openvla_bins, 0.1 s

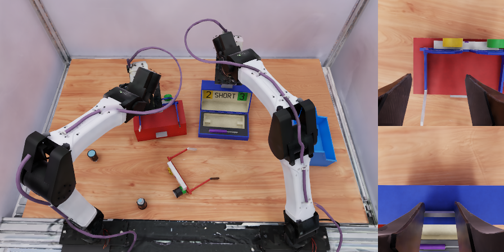R 137 -161 1033, 7 -13 99, 100 7 -6, 40. L -151 -66 969, -11 -22 97, 99 -14 8, 69. Camera 942, -2 -53 -85

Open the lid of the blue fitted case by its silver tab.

128 128 128 128 128 128 103 128 128 128 128 128 128 190
